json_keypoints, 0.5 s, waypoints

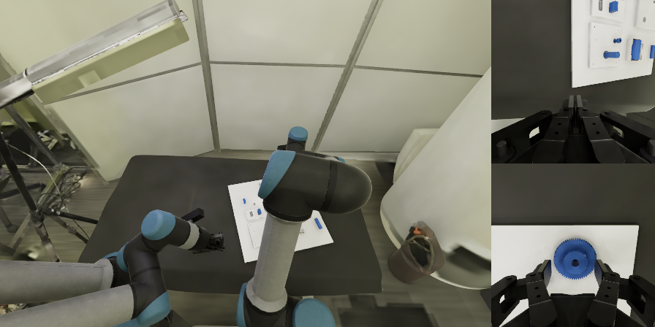R 617 -285 51, 0 0 -100, 22 -98 0, 53. L 232 18 153, 12 -52 -85, 19 -83 53, 1. Camera -89 -55 959, 66 -2 -75, -1 -100 2
{"right": {"points": [617.1, -284.8, 171.0, 609.1, -248.9, 51.1, 624.9, -320.2, 50.9]}, "left": {"points": [217.2, 80.0, 254.7, 233.9, 9.2, 158.6, 229.9, 26.6, 147.4]}}

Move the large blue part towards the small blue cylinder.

{"right": {"points": [619.5, -286.8, 158.6, 611.6, -251.0, 38.6, 627.3, -322.1, 38.5]}, "left": {"points": [217.3, 80.1, 254.4, 233.8, 9.8, 158.1, 230.0, 26.3, 147.5]}}
